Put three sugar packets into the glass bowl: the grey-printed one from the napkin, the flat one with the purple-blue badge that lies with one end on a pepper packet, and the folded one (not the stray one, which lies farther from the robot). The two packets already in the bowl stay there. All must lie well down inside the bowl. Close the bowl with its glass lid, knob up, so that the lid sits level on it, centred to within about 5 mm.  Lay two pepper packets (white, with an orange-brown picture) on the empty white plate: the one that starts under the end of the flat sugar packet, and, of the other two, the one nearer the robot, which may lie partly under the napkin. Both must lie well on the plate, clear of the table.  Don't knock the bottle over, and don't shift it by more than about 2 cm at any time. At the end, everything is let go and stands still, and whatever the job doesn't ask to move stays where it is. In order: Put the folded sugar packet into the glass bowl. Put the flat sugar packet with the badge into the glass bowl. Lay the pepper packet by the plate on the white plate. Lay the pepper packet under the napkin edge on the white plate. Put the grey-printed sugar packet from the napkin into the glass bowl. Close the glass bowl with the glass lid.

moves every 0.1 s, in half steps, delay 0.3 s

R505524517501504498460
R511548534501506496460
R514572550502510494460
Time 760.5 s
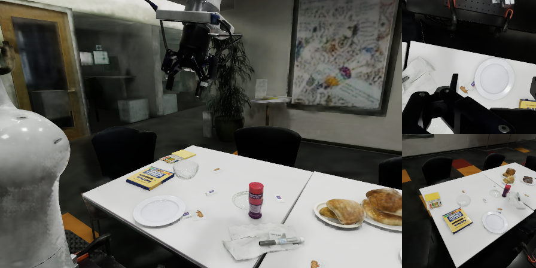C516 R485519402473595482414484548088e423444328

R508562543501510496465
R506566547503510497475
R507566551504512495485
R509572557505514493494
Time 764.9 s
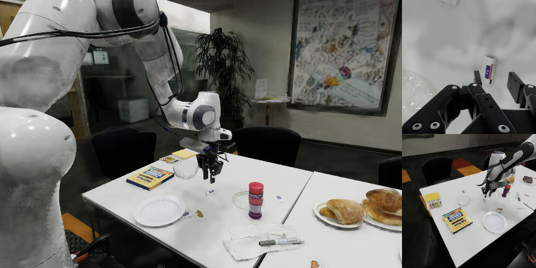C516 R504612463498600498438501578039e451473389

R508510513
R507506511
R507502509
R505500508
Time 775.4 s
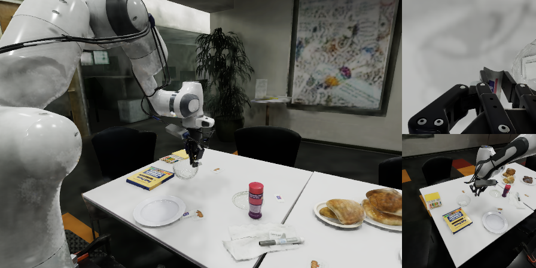C516 R488603484498600501447498585025e443474394

R472498573495506496490
R470514578495506496490
R468522584495506496490
R472552577496506494490
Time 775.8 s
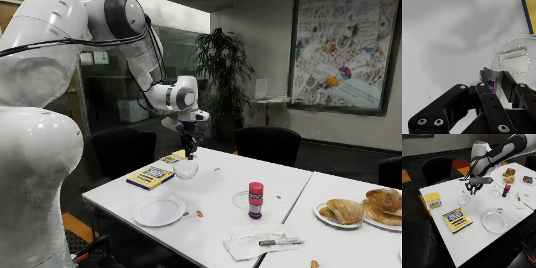C516 R482598492498600501450498587025e441476395

R480578567498508495490
R491582550498506495490
R501586539498504495490
R507580534
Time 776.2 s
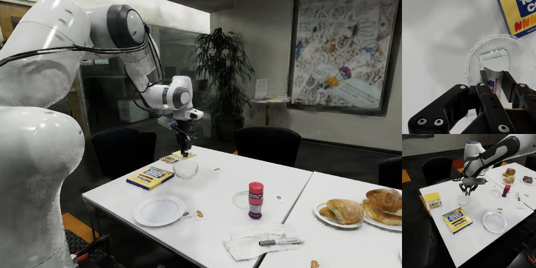C516 R476599501498600501453498588025e439481400

R506570530
R506560530
R505552527
R503544527
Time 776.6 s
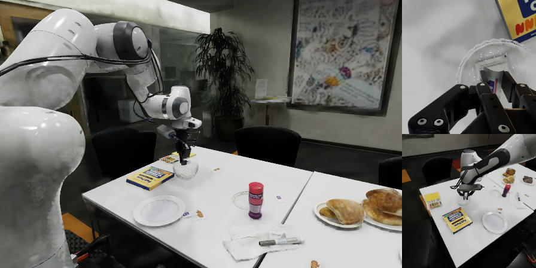C516 R475610503499600499454500589025e439488404

R503538527
R502534524
R502532524
R502528524
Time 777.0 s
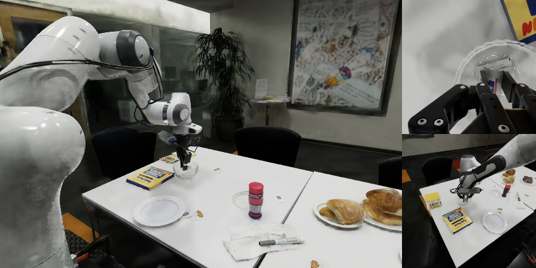C516 R475616503499600499454501589025e439492406

R502526524
R502526524
R500526523
R501526522
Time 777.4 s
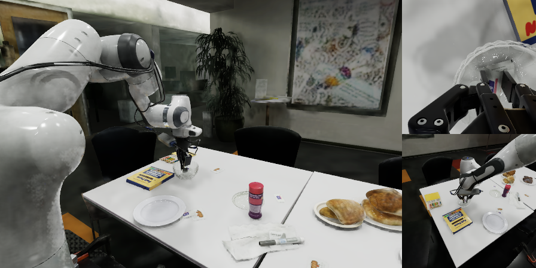C516 R475619503500600499454501589025e440494407

R501522522503502499514
R501518522503502499514
R500516523503502499514
R500514523503502499505
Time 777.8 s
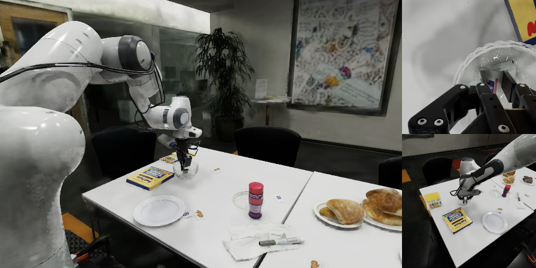C516 R475620503500600499454501589025e440495407

R501516522
R500516519
R499512515
R498506510
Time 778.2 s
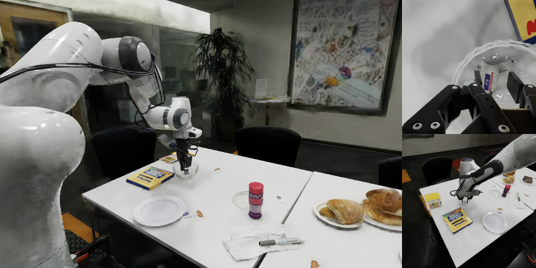C516 R476621504500600499455501589039e440496408

R498500506
R497496501
R499496497
R499496496
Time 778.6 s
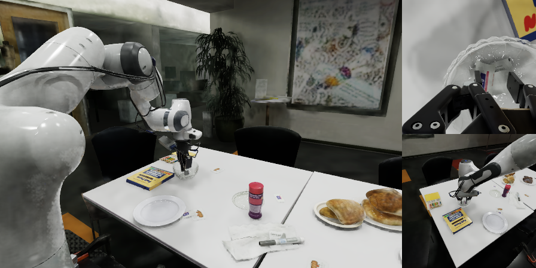C516 R476623506500600500455501589039e440499409

R500496494
R500496494
R500496494
R500496494
R500496494
R499498496
R498498495
R498498495
R498498495
R498498495
R498498495
R498498495
R499498496
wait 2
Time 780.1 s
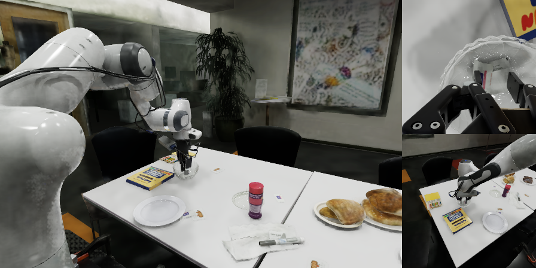C516 R476623507500600500455500589039e440499409

hold
hold
hold
R501454498
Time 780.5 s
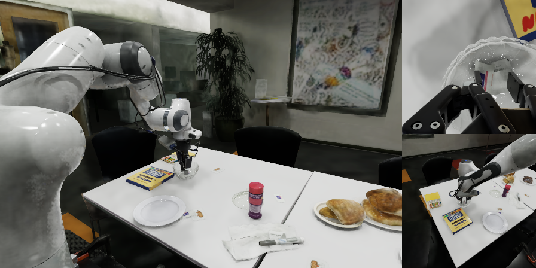C516 R475622506500600500455501589039e440498409

R501406496
R505378463497504501500
R507366428496506501500
R507406398496506501514
R506446383496506501514
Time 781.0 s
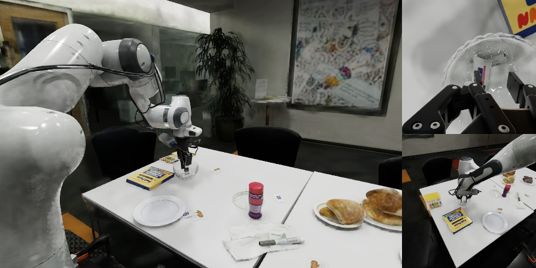C516 R476617507501600500456500590039e439495407

R506482379496506501511
R502500411
R504508418499502497500
R508510420
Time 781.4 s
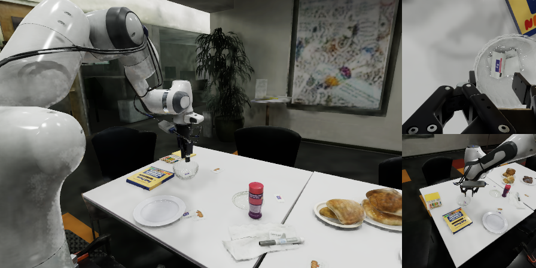C516 R478603497500600499459501591051e438481400

R512510413501500498500
R511506434
R512502432503500499500
R512502430
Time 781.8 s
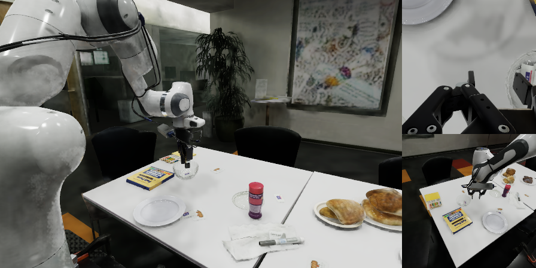C516 R479604483499600496462503592053e437474395

R516504421503500497500
R514502437
R515502435503500499500
R514502433
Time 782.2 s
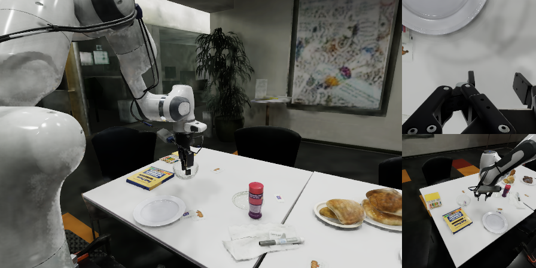C516 R480606469500600495464505593053e437468390

R517504423503500497500
R517502442
R515502440505500498500
R517502436505500498500
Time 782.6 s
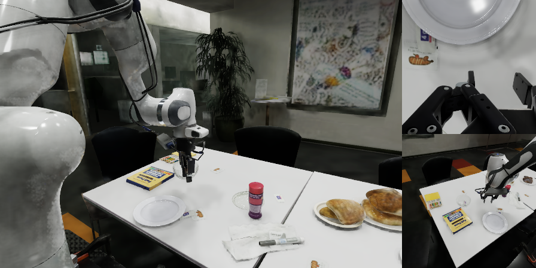C516 R482608457500600494466506594053e438465386

R520502433
R518500443503498499500
R518502456
R515506469503498497500
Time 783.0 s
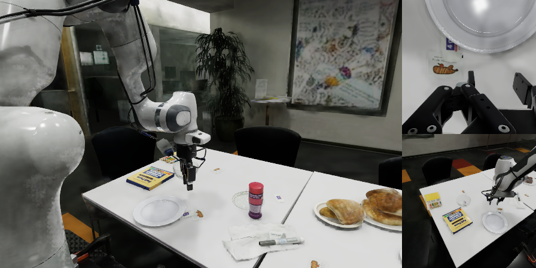C516 R483610446500600493469506595053e438462382

R516508478505498498500
R516510485505498498500
R517506489505496498500
R517504495505496498500
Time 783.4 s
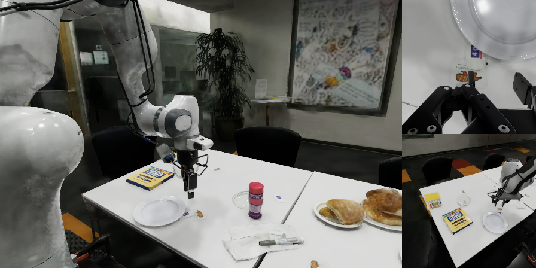C516 R484612436499600492470507595053e439460379

R515502499505496498500
R516502502505498498500
R516502504505498498500
R516500504505496498500
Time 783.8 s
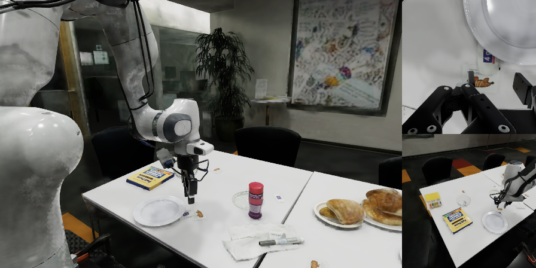C516 R485614431499600492471508595053e440460378

R516498510505496498500
R516496514505496498500
R517494519505496498500
R517494519505496498500
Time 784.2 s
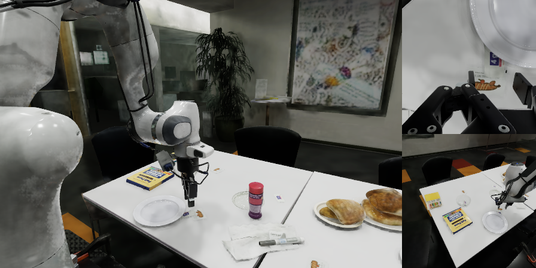C516 R485615429499600492472508596053e440460378

R517494519505496498500
R513494517505496498500
R510496514
R504498512
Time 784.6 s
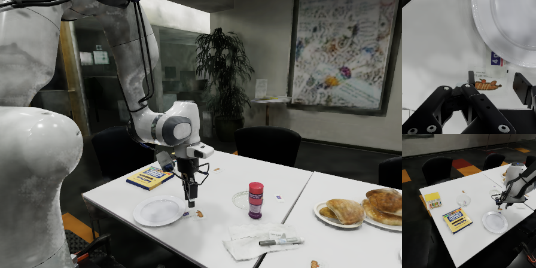C516 R485615429500600492471507596053e440460378

R500500511
R499502508
R499502504
hold
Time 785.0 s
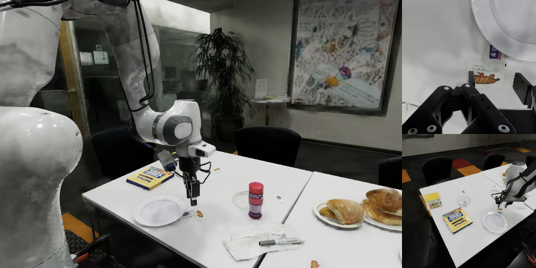C516 R487614430501600494470506595053e440459378

R501504498
R501504498
R501504498
R501504498
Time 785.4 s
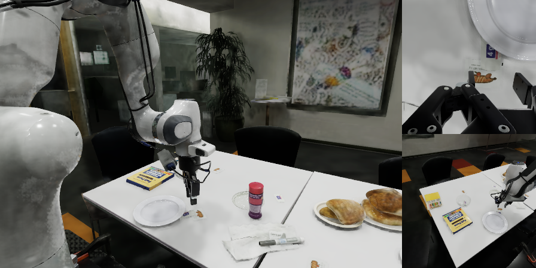C516 R487614431501600495470505595053e441460378

R498504499
R498504499
hold
hold
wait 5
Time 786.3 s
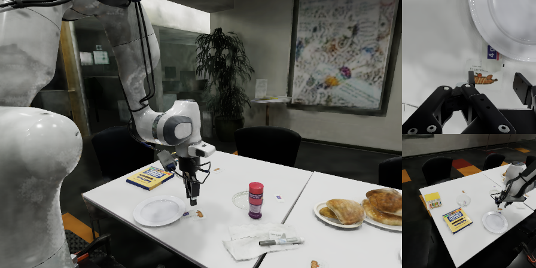C516 R487615431501600494470506595053e441460379

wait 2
R499522502498498499500
R501538503496494501500
R501546504496494499500
R504550506498494499500
R507546505
R509538505
R509526505
R509520505
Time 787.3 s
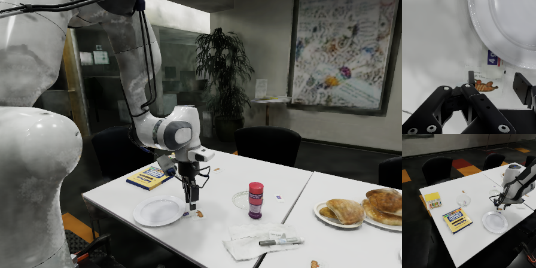C516 R486620431500600492468508594053e442463382

R507518505
R507516505
R506516502
R506512502
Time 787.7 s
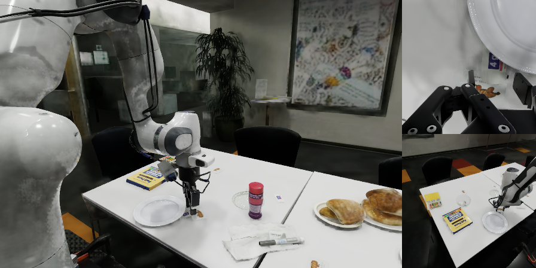C516 R486624431501600491468509594053e443466385

R506510502
R507508505
R507506505
R505504504
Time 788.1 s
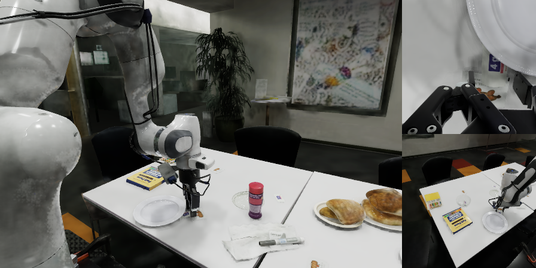C516 R486627431501600491468508594053e444467387

R506504502
R506502502503498499490
R504502499503498499490
R503502497500498500487
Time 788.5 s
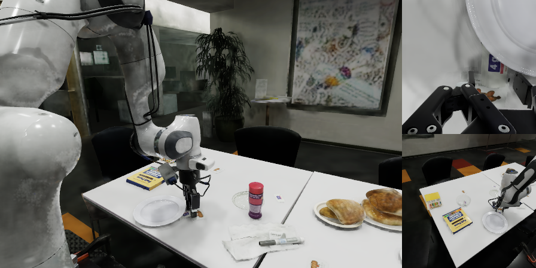C516 R486627431501600491468508594053e444468387

R500504494500500500494
R500504494500500500483
R499504491500500500487
R499504491498500499490
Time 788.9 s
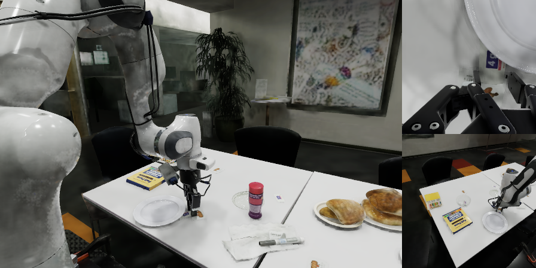C516 R487627432501600493467507594039e444468387

R500504489498500499493
R497504490498500499494
R497504490498500499494
R497504490
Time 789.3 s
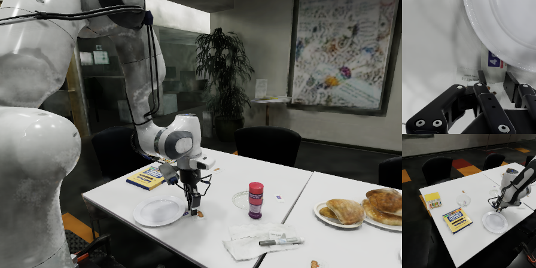C516 R487627433501600494467507594030e444468387

R497504490
R497504490
R497504490
R497504490
R497504490
R497504490
R497504490
R497504490
R497504490
R497504490
R497504490
R502502494497500501490
R507498498
R515496499
R523494500
R534492500
R542488502
R543484505
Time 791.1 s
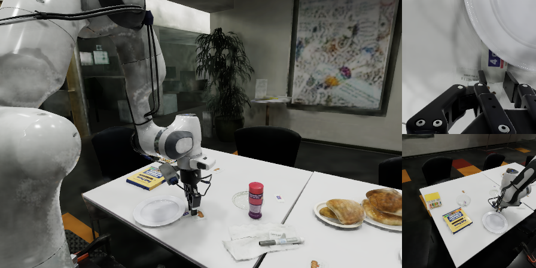C516 R488627432501600494467506594029e445468387

R544480507
R536466511
R531456515
R522438521
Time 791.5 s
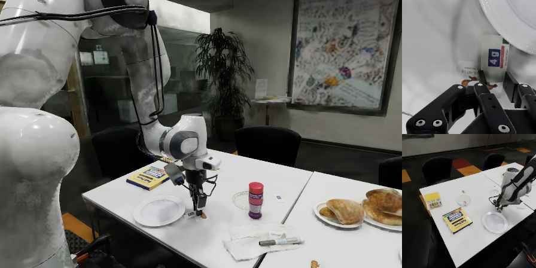C516 R493627432501600494467506594029e447469387

R515422524
R507428517
R500440511
R497456503
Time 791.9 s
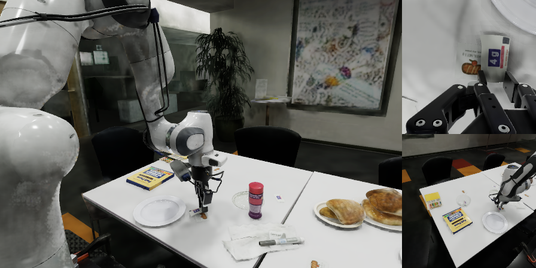C516 R497624434501600494467506594029e448468386

R494470498
R495474496
R495476496
R496476499
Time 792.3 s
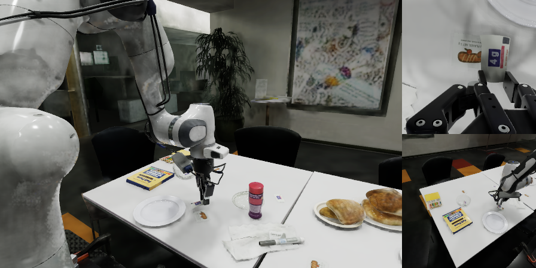C516 R498619436501600494467505594029e447466383

R497480501
R497488501
R498496499
hold
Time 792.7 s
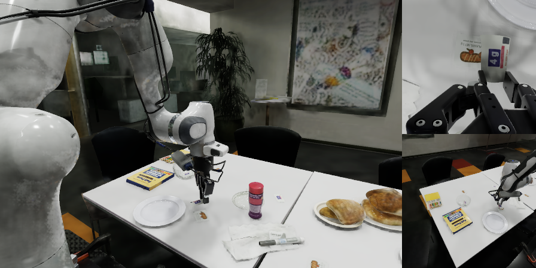C516 R498617435501600493466507594029e446465383

R499506497
R499506497
R499506497
R501504498
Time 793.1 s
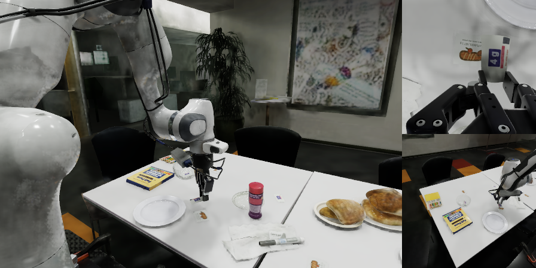C516 R498615436501600492466507594029e445464382

hold
hold
R501502503
R501502503
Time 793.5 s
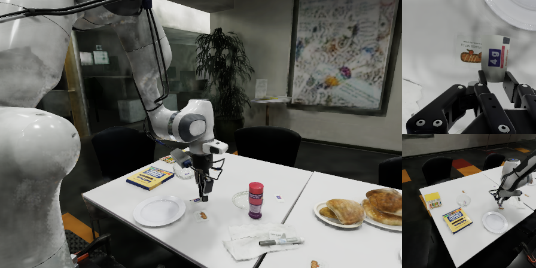C516 R498615435500600492467508594029e445464382

R501502503
R501502503
R501502503
R501502503
R501502503
R501502503
R500490513
R496478524
R490472552503498499490
R483468577
R480468584500496500490
R476472591
R477480594497496503490
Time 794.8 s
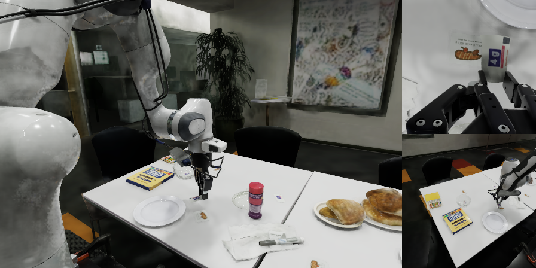C516 R497614437501600493466507594029e444464382

R480486597
R481492599497496503490
R481496599497496503490
R480496601497496503490
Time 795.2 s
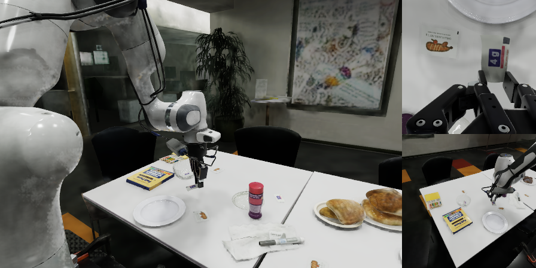C516 R493609452503600495464505593029e441465385

R480496603497496503490
R480494603497496503490
R480494603497496503490
R480494603497496503490
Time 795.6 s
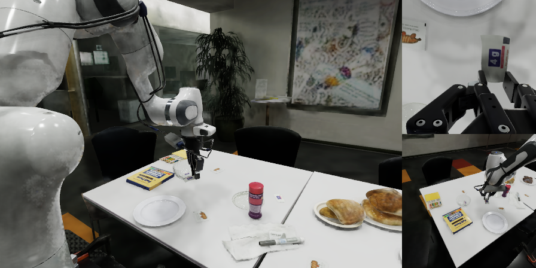C516 R490607464503600496462505592029e440468388

R479494605497496503490
R479496605497496503490
R479498605497496503490
R479500605497496503490
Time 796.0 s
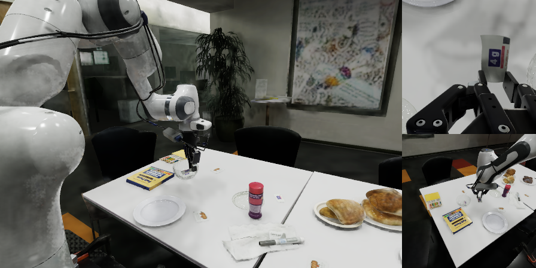C516 R487606478503600497460504591029e439473394

R480502603495496502490
R480516601495496502490
R480530601
R485534582
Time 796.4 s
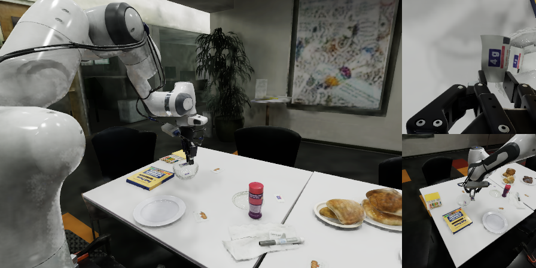C516 R483604494503600498457503590029e439481400

R491548565497498503490
R494554547
R495550537
R496546524
